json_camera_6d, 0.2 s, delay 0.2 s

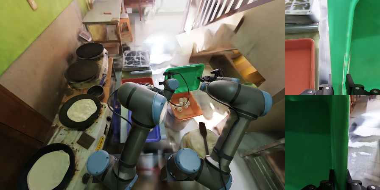R 544 -165 1170, -50 -27 82, 85 -33 41, 18. L 210 -113 1126, 1 -15 99, 100 -1 -2, 22. Camera 1053, -1 -62 -79
{"right": {"position": [0.544, -0.165, 1.170], "rotation": [-0.158, -0.904, -0.398, 0.852, -0.328, 0.408], "gripper": 0.018}, "left": {"position": [0.210, -0.113, 1.126], "rotation": [-0.013, -0.988, -0.152, 1.000, -0.011, -0.016], "gripper": 0.022}}

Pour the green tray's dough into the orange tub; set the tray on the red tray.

{"right": {"position": [0.516, -0.178, 1.158], "rotation": [-0.180, -0.958, -0.223, 0.863, -0.263, 0.431], "gripper": 0.000}, "left": {"position": [0.183, -0.130, 1.116], "rotation": [-0.034, -0.999, 0.035, 0.998, -0.036, -0.050], "gripper": 0.000}}
